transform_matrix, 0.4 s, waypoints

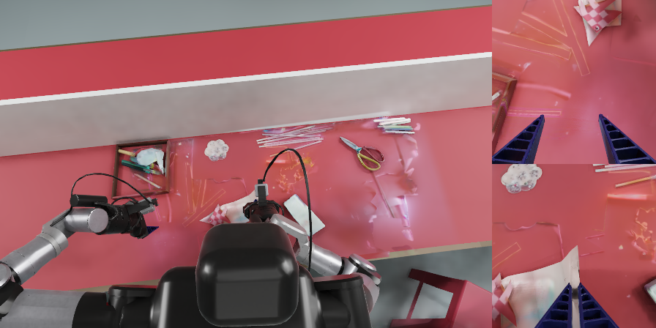R 348 -72 104, 64 13 -76, 9 -99 -9, 9. L 287 300 137, 19 -47 -86, -93 -36 0, 62. Camera 45 -28 1230, 37 -1 -93, -4 -100 -1
right matrix: 0.762 0.089 0.642 0.348 0.008 -0.992 0.128 -0.072 0.648 -0.092 -0.756 0.104; gripper: 0.009
left matrix: 0.309 -0.933 0.187 0.287 -0.803 -0.361 -0.475 0.300 0.510 -0.004 -0.860 0.137; gripper: 0.062

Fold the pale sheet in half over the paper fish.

right matrix: 0.699 0.276 0.659 0.330 0.098 -0.951 0.294 -0.021 0.708 -0.141 -0.692 0.134; gripper: 0.000
left matrix: 0.309 -0.932 0.187 0.287 -0.802 -0.361 -0.476 0.299 0.511 -0.003 -0.860 0.138; gripper: 0.063
